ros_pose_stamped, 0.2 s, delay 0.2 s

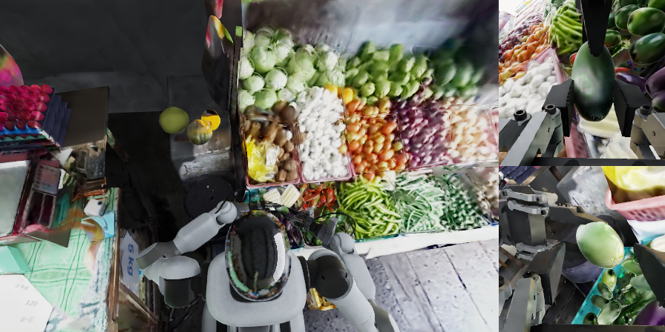R 337 -181 671, 63 75 -21, 55 -61 -57, 61. L 353 -160 667, 15 -91 -40, -56 25 -79, 32. Camera -94 26 1868, 50 -3 -86, -6 -100 1
right_pose: {position: {x: 0.3374, y: -0.1809, z: 0.6710}, orientation: {x: -0.771, y: -0.098, z: -0.460, w: 0.429}}
right_gripper: {position: 0.0612}
left_pose: {position: {x: 0.3529, y: -0.1596, z: 0.6671}, orientation: {x: 0.287, y: -0.785, z: 0.540, w: 0.103}}
left_gripper: {position: 0.0324}

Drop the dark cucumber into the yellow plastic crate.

right_pose: {position: {x: 0.3473, y: -0.1676, z: 0.6680}, orientation: {x: -0.771, y: -0.095, z: -0.462, w: 0.429}}
right_gripper: {position: 0.0204}
left_pose: {position: {x: 0.3528, y: -0.1596, z: 0.6671}, orientation: {x: 0.287, y: -0.785, z: 0.539, w: 0.103}}
left_gripper: {position: 0.0000}
